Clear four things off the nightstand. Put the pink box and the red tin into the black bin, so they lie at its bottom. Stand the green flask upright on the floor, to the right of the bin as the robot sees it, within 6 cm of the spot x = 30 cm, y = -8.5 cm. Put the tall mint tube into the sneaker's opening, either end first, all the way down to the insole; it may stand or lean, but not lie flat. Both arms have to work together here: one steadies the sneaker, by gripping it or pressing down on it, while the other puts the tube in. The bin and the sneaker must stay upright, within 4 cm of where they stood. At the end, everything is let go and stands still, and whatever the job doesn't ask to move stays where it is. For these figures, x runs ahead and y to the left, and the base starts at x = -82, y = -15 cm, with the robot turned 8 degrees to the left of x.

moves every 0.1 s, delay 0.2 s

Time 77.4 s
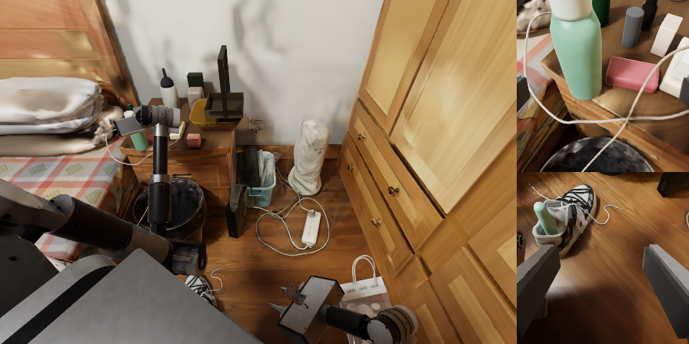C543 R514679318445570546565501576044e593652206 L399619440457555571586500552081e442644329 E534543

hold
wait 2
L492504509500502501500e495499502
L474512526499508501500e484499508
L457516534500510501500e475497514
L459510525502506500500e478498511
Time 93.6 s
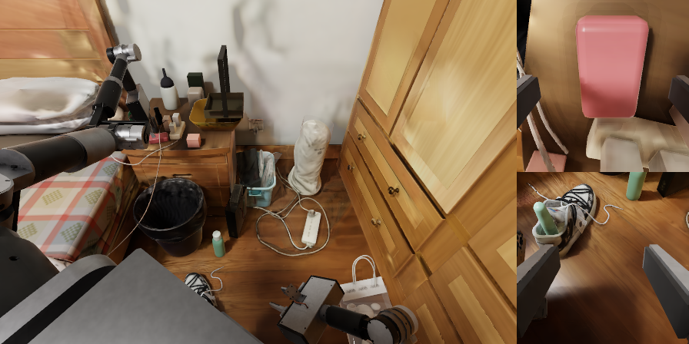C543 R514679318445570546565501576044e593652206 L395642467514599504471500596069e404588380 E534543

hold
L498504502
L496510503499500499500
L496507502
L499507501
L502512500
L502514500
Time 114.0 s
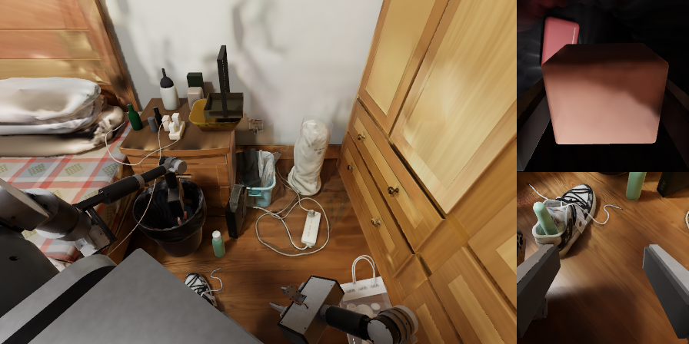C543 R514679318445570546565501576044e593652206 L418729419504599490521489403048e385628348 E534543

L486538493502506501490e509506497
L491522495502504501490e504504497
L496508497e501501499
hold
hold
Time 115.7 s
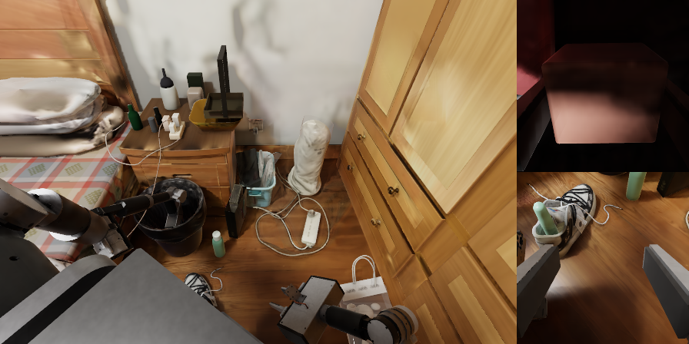C543 R514679318445570546565501576044e593652206 L409759416500600494510494401048e396632348 E534543

L501499501500500500505
hold
hold
hold
hold
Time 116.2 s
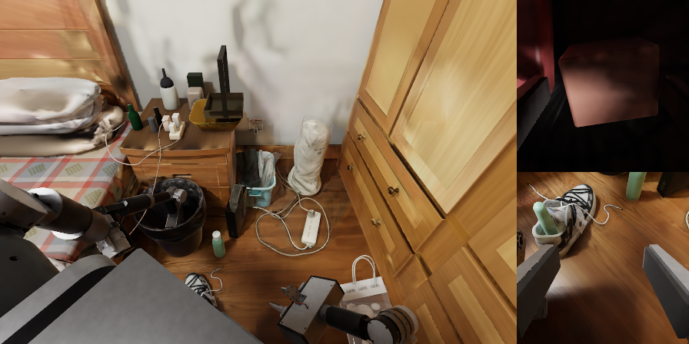C543 R514679318445570546565501576044e593652206 L410759416501600493510493401059e396632349 E534543

L500478501
L501455502
L499448504502500500500
L499449504503500501500
L500448505503501501500
L501449505
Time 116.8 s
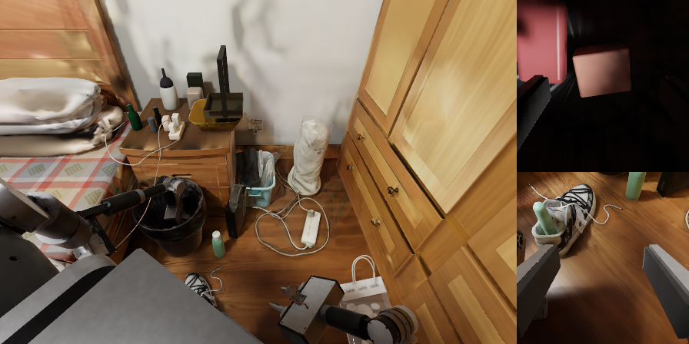C543 R514679318445570546565501576044e593652206 L413742416502600494510494401059e384631344 E534543

L500449505503500500500
L501447505504500500500
L499448503
L500448503
L500447503
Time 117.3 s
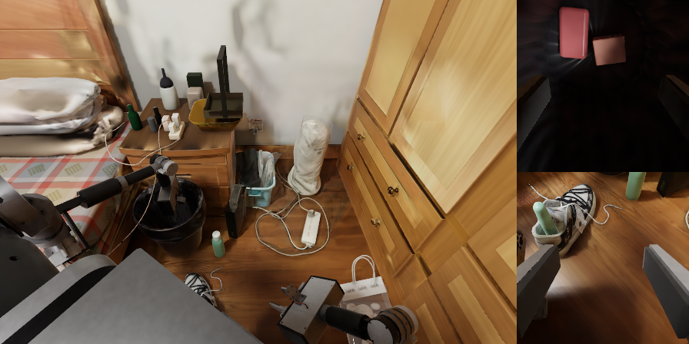C543 R514679318445570546565501576044e593652206 L413714418501600499510499400059e371624342 E534543

L500446503
L500446503
L499447502
L499469503
L500491502
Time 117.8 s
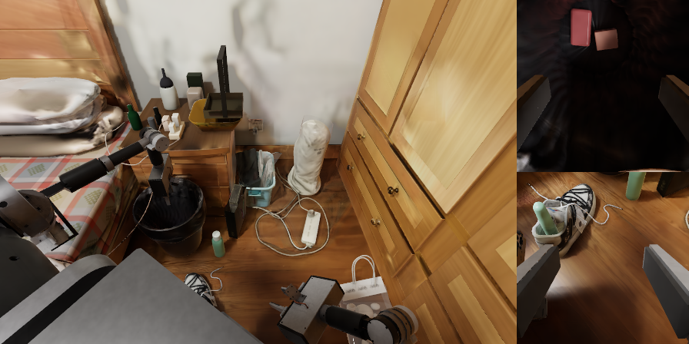C543 R514679318445570546565501576044e593652206 L413687418500600498509498400059e364617345 E534543

hold
hold
hold
hold
hold
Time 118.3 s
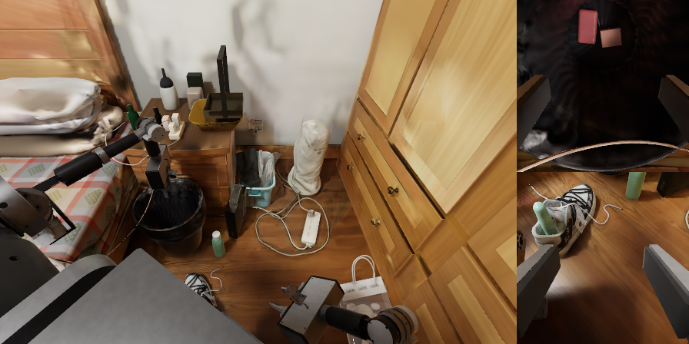C543 R514679318445570546565501576044e593652206 L412681420500600500509500400059e363614346 E534543

hold
hold
hold
hold
hold
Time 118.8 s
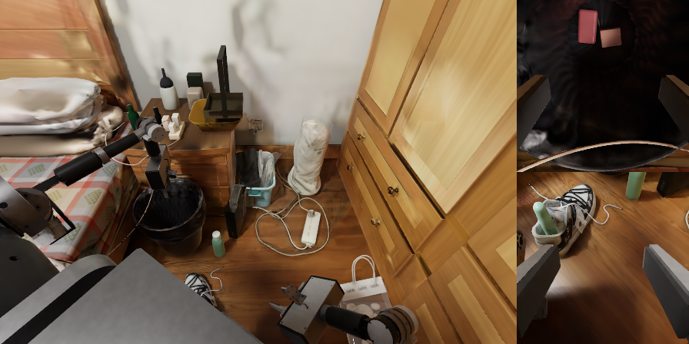C543 R514679318445570546565501576044e593652206 L412681420500600500509500400059e363614346 E534543

hold
hold
hold
hold
hold
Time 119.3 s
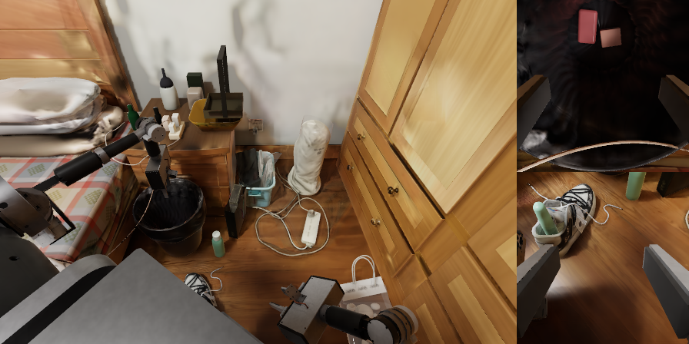C543 R514679318445570546565501576044e593652206 L412681420500600500510500400059e363614346 E534543

done
